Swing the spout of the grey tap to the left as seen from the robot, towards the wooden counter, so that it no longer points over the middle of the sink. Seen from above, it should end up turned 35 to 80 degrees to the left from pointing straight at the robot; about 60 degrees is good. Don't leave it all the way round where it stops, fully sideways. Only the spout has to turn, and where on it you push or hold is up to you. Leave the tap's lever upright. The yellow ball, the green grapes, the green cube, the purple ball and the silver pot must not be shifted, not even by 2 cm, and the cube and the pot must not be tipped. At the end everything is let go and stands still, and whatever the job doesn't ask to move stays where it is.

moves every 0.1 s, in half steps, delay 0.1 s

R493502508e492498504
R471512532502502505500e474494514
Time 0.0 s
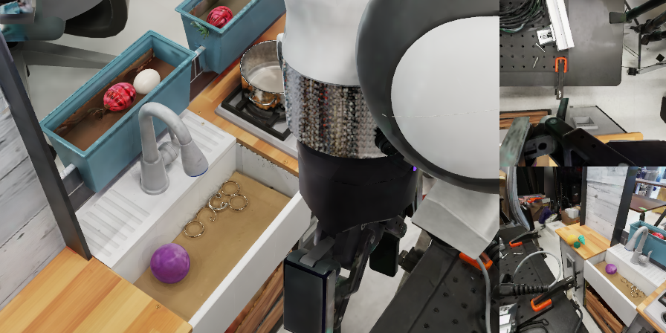C553 R521623307508595471444481419089e620521284

R442526570505502510500e441490531
R411546618507504515500e403488553
R388570669510504519500e365490580
R376596716512504519500e335500609
R407580670508502512500e364504594
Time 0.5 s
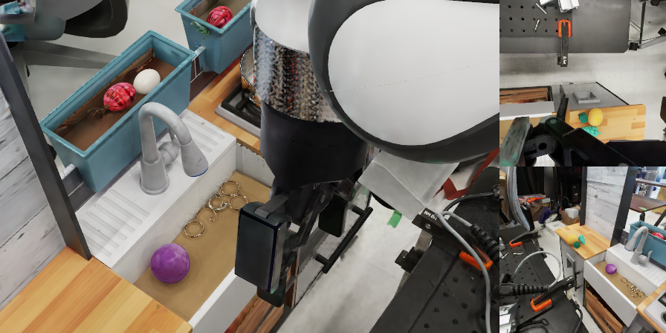C553 R507630326494597478443478421089e610521291

R411600693513502511500e355520612
R415620722520502514500e354540627
R434592676517500511500e388536599
R448618703520500510500e381556618
R461640729524500509500e383576636
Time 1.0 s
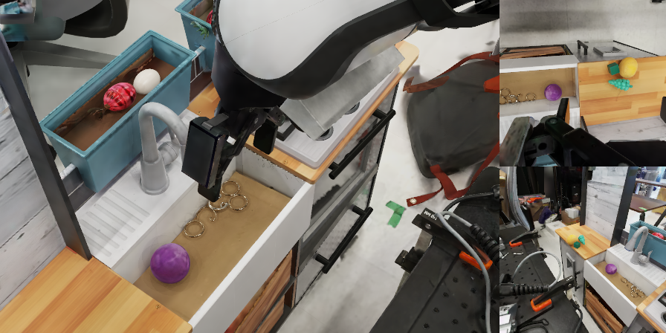C553 R496649361485598488442481421089e588525309

R470608679521498508500e413564608
R487632694523498507500e414584622
R504642700526498505500e421598624
R520652708530498505500e429610627
R535650692529498502500e442614621
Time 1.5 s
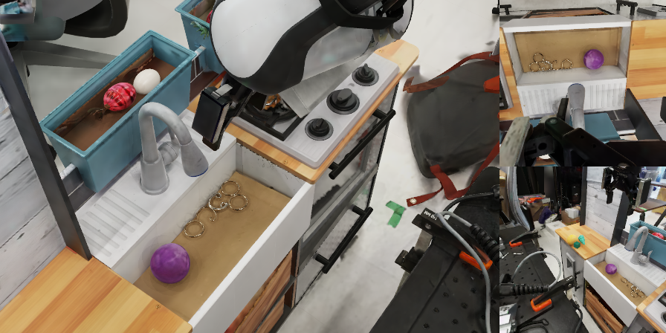C553 R497673397479598504441491420089e575537328

R535630658523496500500e456604601
R519592610517496500500e469578572
R501548566511496500500e481550540
R486516537508496501500
R483498522506494500500
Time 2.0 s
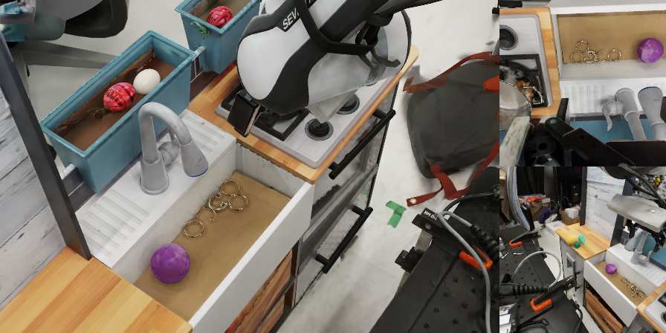C553 R503691416479597513440498420089e569550342

R487494517504496500500
R491496514
R492498510
R495500509
R496502505
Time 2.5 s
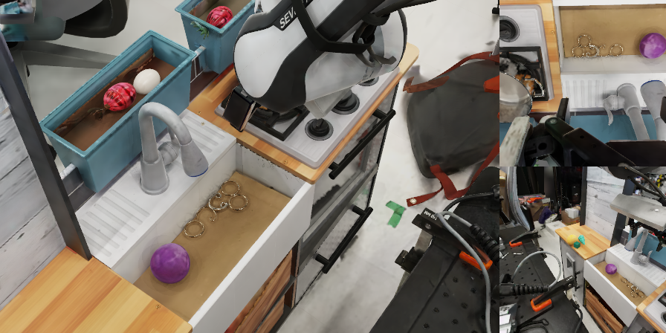C553 R502690417479597515441499419089e568551342

R499504504
R501504503
hold
hold
hold
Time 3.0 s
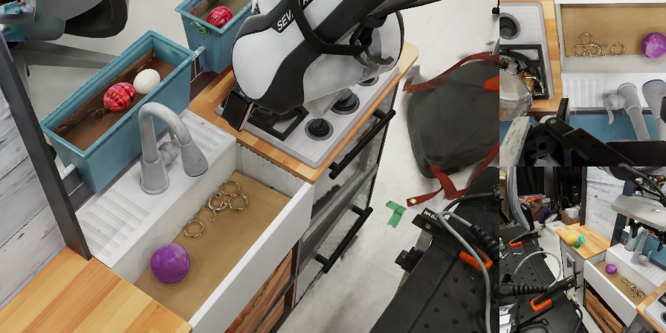C553 R501690418479597515442500419089e568552342

hold
R485512505500500500460
R471526510500500500460
R456538514500500500460
R448548515498502499460
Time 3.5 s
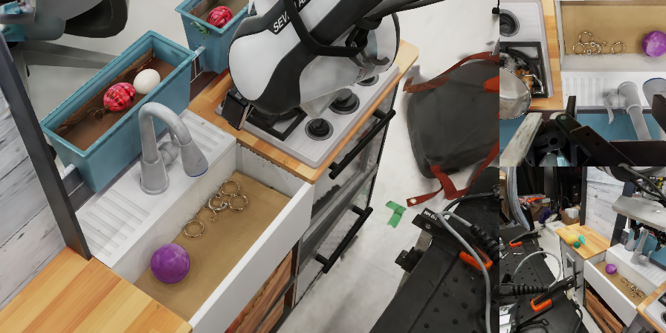C553 R499692419479597515442500418066e566554343

R441550510498502499460
R440548507498502499460
R437542498498502499460
R438536490498502499464
R443524476498502499473
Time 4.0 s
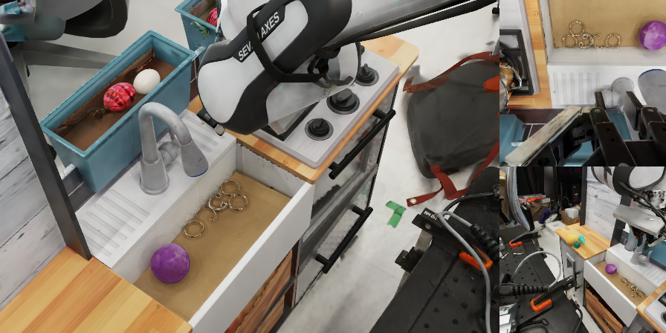C553 R488700418479597515443500418017e559562344

R449516466498502499483
R457508454498502499493
R461502449
R461500449
R459500449
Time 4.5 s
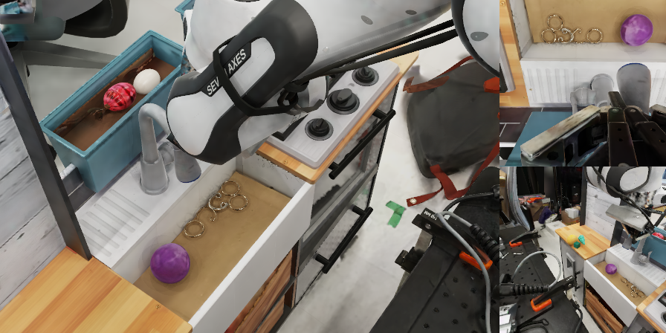C553 R478702410479597515443500418000e554565340

R475500463
R474500471
R476500478
R473500481
R480502486
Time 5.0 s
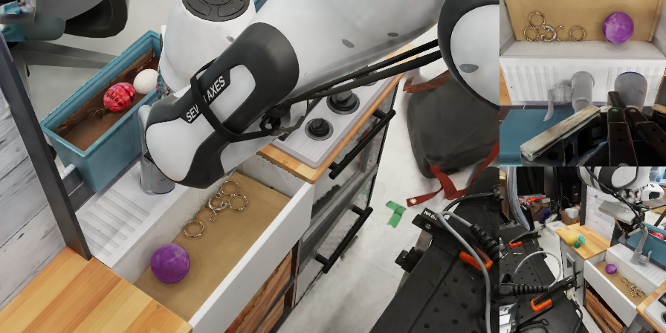C553 R472702404479597515443500418000e550565337

R480502490
R481504493
R482504496
R481502495
R481502495
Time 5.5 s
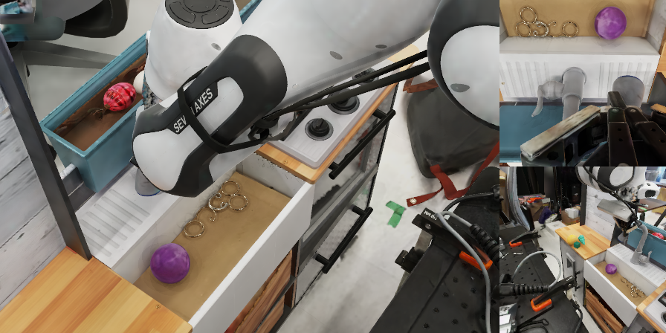C553 R468702402479597515443500418000e548566335

R481502495
R484504496
R490504498
R496504500
hold
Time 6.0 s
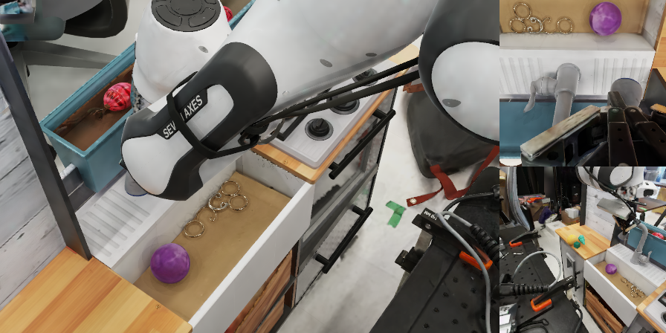C553 R465702401479597515443500418000e547567334

hold
hold
R520484497
R541468494
R567432480500502500540
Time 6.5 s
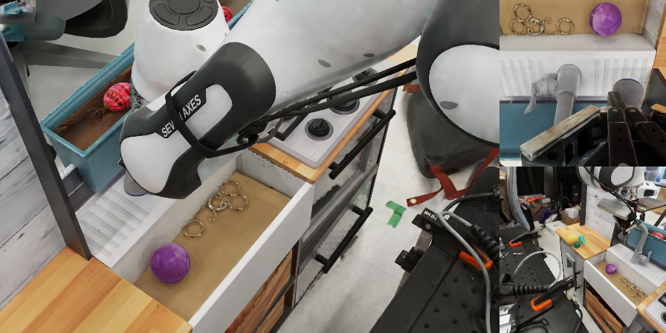C553 R466702402480597515442501419000e548565334

R591396468499500502540
R598372455499500502540
R581394455499498502540
R578396450499496502540
R561432457499496502540
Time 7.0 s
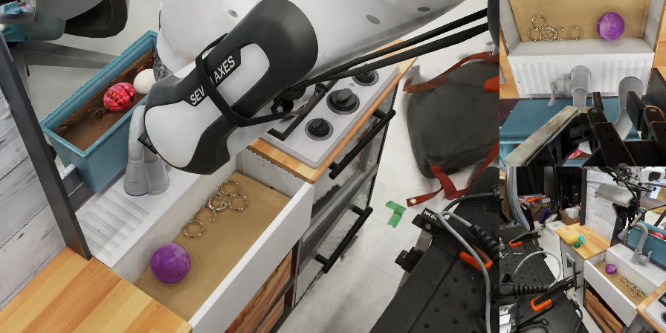C553 R476686400480597516440500420040e555554331

R549456465498494499540
R538476474500494500539
R529486481500494500530
R523490483500494500521
R520490486500494500512
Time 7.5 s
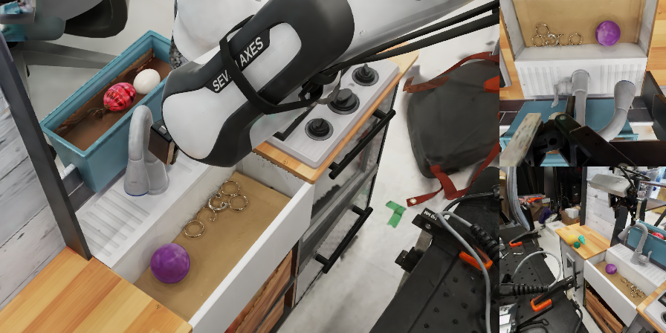C553 R480683397480597515440500420086e559547328

R517488489
R511488493
R503492497
hold
R496502499
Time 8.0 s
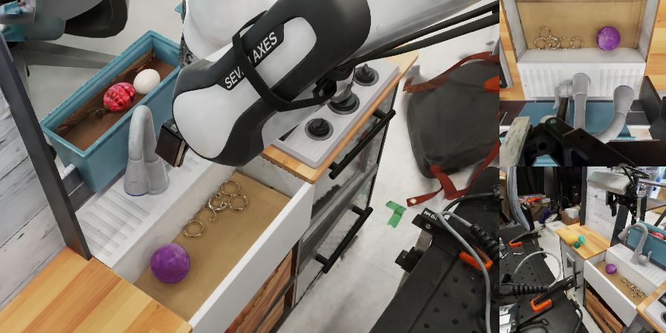C553 R483680395480597515442500419089e561545327

R494504500
R496504500
R495504502
R497504503
R497504503
R497504503
R497504503
R497504503
R497504503
R497504503
R497504503
R495504502
R495502502
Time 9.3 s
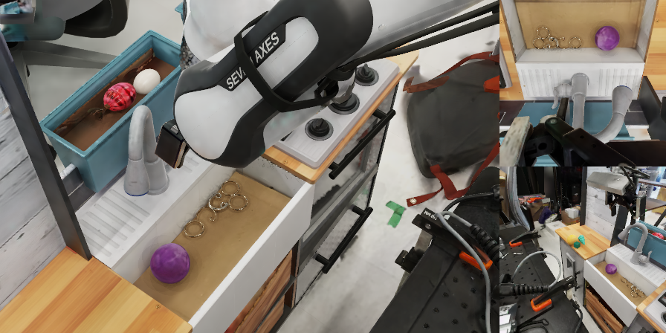C553 R482681395479597515442500418089e561545327

R497500503
R497500501
hold
hold
hold
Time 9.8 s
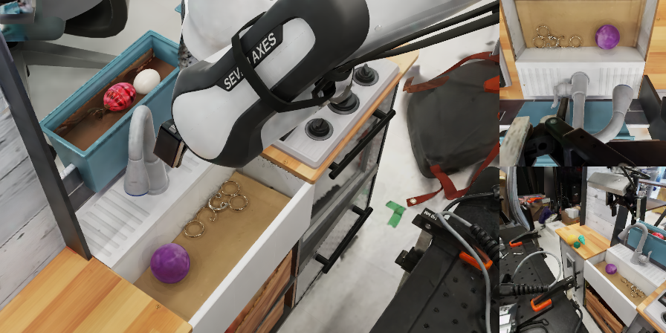C553 R482681395479597515442500418089e561545328

done
